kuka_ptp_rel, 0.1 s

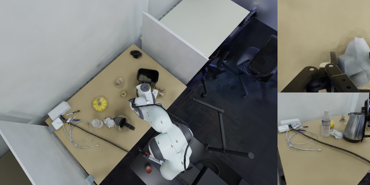R joints 0 13 -24 -134 12 146 -56, 466 -218 40, 0 1 -100, -37 93 1, 45. Camera 273 49 1300, 21 -22 -95, -75 -66 -1

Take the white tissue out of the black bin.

GRIP(5.3)
